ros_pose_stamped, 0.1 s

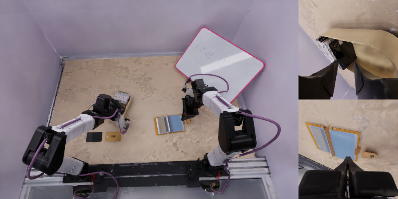R 262 -211 50, 7 38 -92, 7 -92 -37, 0. L 352 158 54, 50 -39 -77, -55 54 -63, 38. Camera -86 -27 938, 47 0 -88, -4 -100 -2
right_pose: {position: {x: 0.2616, y: -0.2107, z: 0.0501}, orientation: {x: -0.980, y: -0.026, z: -0.043, w: 0.192}}
right_gripper: {position: 0.0000}
left_pose: {position: {x: 0.3519, y: 0.1579, z: 0.0540}, orientation: {x: -0.374, y: 0.864, z: -0.296, w: 0.161}}
left_gripper: {position: 0.0378}

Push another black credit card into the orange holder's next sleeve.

right_pose: {position: {x: 0.2618, y: -0.2107, z: 0.0504}, orientation: {x: -0.980, y: -0.026, z: -0.043, w: 0.192}}
left_pose: {position: {x: 0.3523, y: 0.1580, z: 0.0547}, orientation: {x: -0.375, y: 0.864, z: -0.296, w: 0.160}}
left_gripper: {position: 0.0304}
